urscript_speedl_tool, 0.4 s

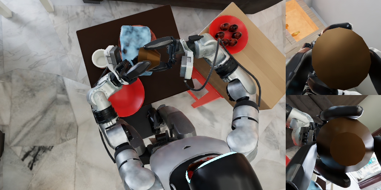R 90 581 146, -97 -4 -25, -12 -79 60, 67. L 93 577 147, 68 -63 39, -29 -71 -64, 65. Camera 1615, 13 99 8, 99 -13 0

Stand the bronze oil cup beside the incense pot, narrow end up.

speedl(in_tool([-0.005, -0.003, -0.004, -0.01, 0.00, 0.02]), a=5) # right
rq_move(172) # right
speedl(in_tool([0.000, 0.000, 0.000, 0.00, 0.01, 0.00]), a=5) # left
rq_move(178) # left
